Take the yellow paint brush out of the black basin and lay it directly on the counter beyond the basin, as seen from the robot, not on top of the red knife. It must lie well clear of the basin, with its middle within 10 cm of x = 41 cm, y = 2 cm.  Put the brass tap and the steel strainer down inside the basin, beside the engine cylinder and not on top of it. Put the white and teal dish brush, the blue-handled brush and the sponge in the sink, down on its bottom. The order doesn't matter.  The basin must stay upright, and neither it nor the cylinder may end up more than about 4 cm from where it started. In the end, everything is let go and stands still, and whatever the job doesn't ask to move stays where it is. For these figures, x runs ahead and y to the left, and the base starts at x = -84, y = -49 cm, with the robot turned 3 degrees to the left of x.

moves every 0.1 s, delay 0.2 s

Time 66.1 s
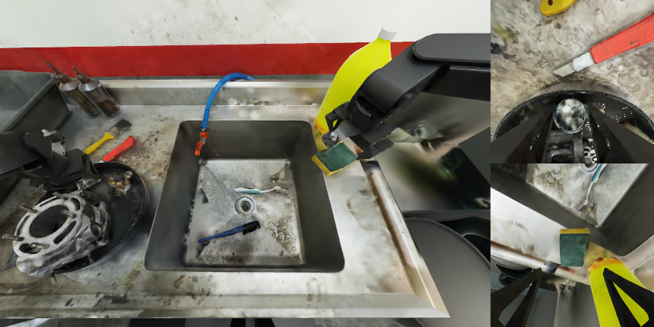C560 R568594320511599508453498588096e623516286 L387614304495600508590501544052e366526242

L500498500
hold
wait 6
R501517503498500500500 L504473506503501500500
R502535505497500500500 L508447512506502499500
R503547503495501499500 L511429529513502498500
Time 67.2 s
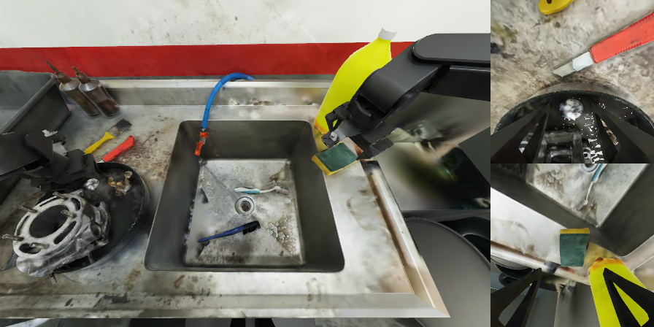C560 R568595321510599509452497588096e622519287 L388614302496600505590501545067e366525241

R502546501496500499500 L506425539517500499500
R502535503 L506450529511500499500
R502528501499500500500 L504469520506500500500
R502521502 L501485510503499500500
R501518501 L502490509503500499500
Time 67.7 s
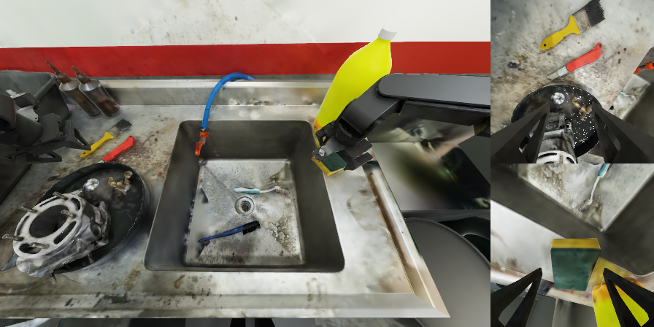C560 R569615322511599506451500587096e620529289 L392590313498598519590493543067e365521239

R500512502 L500492505
R500508501500500500500 L500492505
R499504501e500507499 L500492505
R499502499 L500492505
R499502499 L499493504
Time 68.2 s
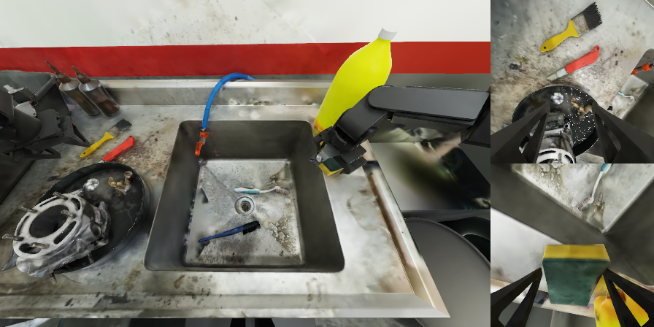C560 R569619323511599507451500587096e619532289 L393590314499598520590492543067e365521239

L499495502
L499497501
L499497501
R500501499499500500460 L499498500
R499500499499500500460
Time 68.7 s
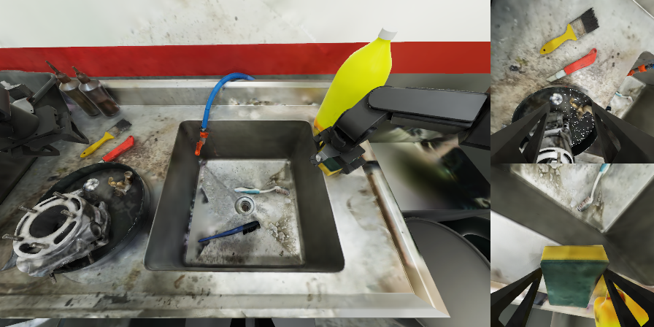C560 R569620323511599506451500587096e619534289 L393588315499598521590491543067e365521239

R500499500500500500470
R500499500500500501484
R500499500500500500484
R501499499500500500484
hold
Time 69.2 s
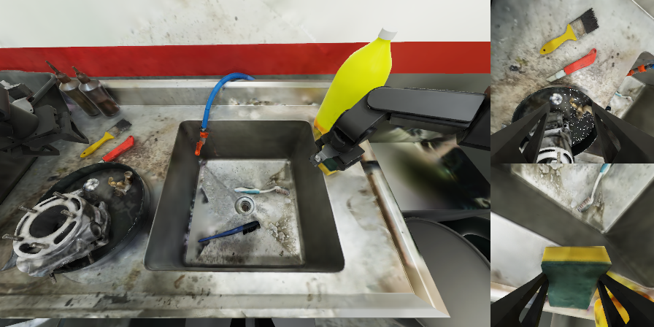C560 R569620323511599506451500587069e619534289 L393588315499598521590491543067e365521239

hold
hold
hold
R494486494500498501490
R488474488500497501490
R475466477499496503490
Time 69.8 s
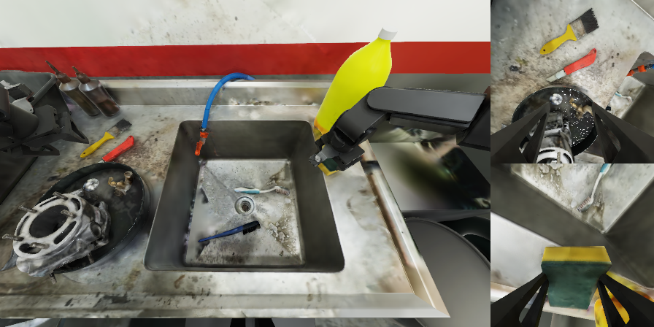C560 R569620322511599505451501587069e619533289 L393588315499598521590491543067e365521239

R468464471498497504490
R458478465495500503490
R451489466494503501490
R443503480494506497490
R441512492493509494490
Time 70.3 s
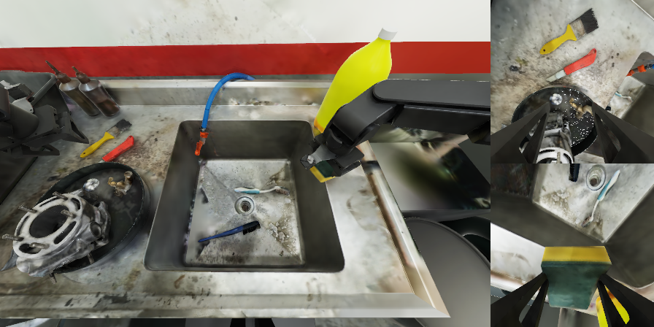C560 R553609309506600496458506590069e614531293 L393588315499598521590491543067e365521239

R447527501493511492490
R456541506493514489490e432514533
R469555500495514490490e441521522
R478561500501510491490
R487567493503510495490
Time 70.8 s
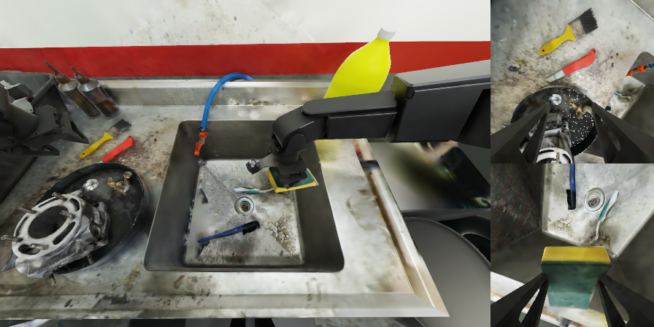C560 R526624306516597484478519596069e590541306 L393588315499598521590491543067e365521239

R496574489505509495490
R499573491506508496490
R499571497507507497490
R503569501507507496490
R505568503507506496490
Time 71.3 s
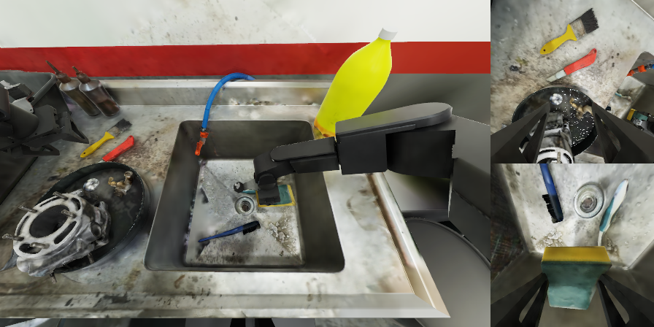C560 R521658304516598491494510599069e574561304 L393588315499598521590491543067e365521239

R505560503506504497490
R505552504504502497490e474532479
R502538505503501498490e479525482
R499530503501503500490
R494515503501500501490
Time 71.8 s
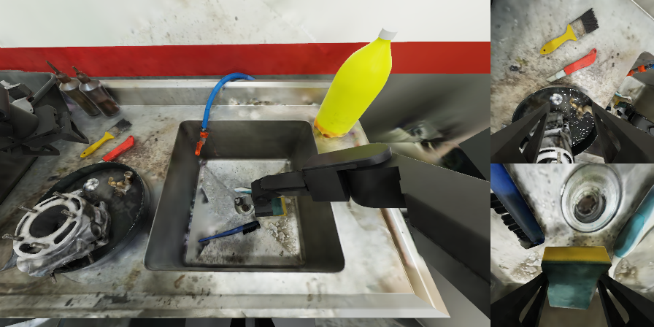C560 R521687302518598498499502600069e562577296 L393588315499598521590491543067e365521239

R491507503501499502490
R495502501
hold
hold
R500498502
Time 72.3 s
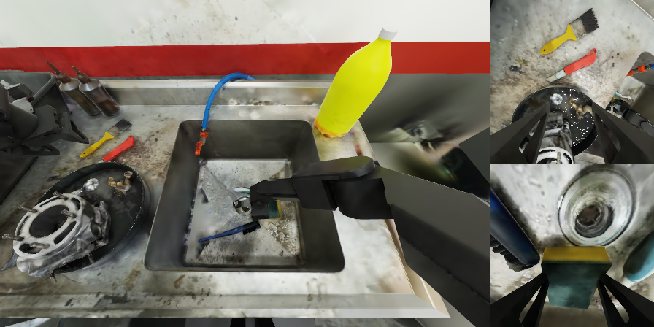C560 R518691302514599498498502600069e558582293 L393588315499598521590491543067e365521239

R500498502
R500499502
R500499502500499499528
R500498501500499500528
R499498501500500500522
R500498500
R500498500
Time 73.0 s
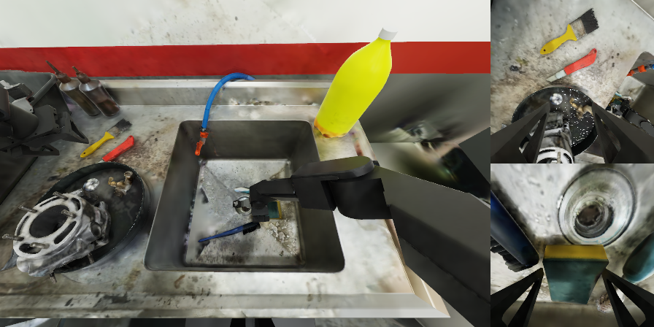C560 R518691303515599498498502600095e558581293 L393588315499598521590491543067e365521239

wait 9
R491476495499497503500
R481453491498495505500
R479432495499494505500
R483425505501496502500
R487426504501497501500e529472514
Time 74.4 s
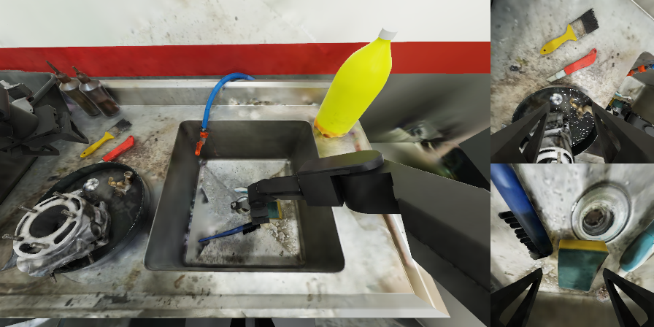C560 R516678300516599497493504600095e563577297 L393588315499598521590491543067e365521239

R491429502501497500500e525473512
R499437494499500502500
R506442493499501504500
R510463496499503504500
R510482500500504502500e514481505
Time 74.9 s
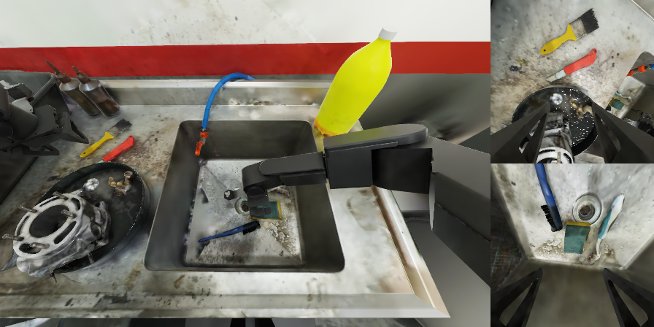C560 R515648300519598497493505600095e575565302 L393588315499598521590491543067e365521239

R504492501500503501500e502486506
R502493504
R499496501
R500497499
R500497499
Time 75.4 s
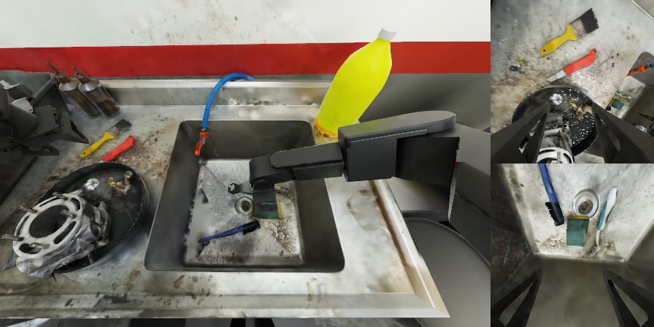C560 R518644300517599496497505600095e580560304 L393588315499598521590491543067e365521239

R500497499
R500497500
R501498500
R501498501
R501498501
R501498501
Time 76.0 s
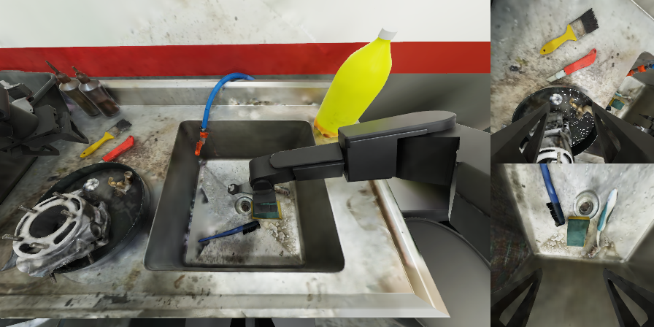C560 R518644300516599496496505600095e580560304 L393588315499598521590491543067e365521239

R500498501
hold
hold
hold
hold
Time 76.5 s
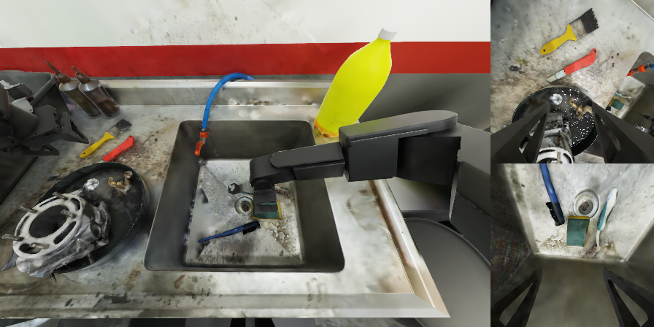C560 R518644300516599496497505600095e580560304 L393588315499598521590491543067e365521239

hold
hold
hold
hold
hold
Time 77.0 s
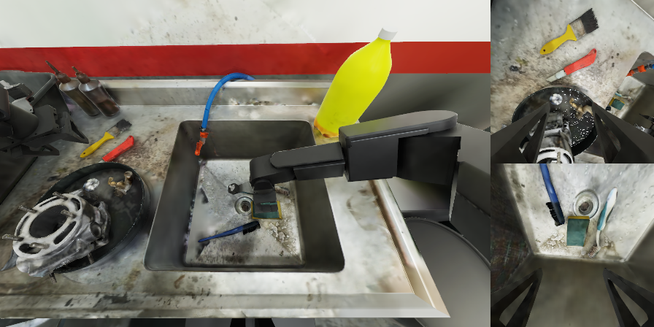C560 R518644300516599496497505600095e580560304 L393588315499598521590491543067e365521239

done
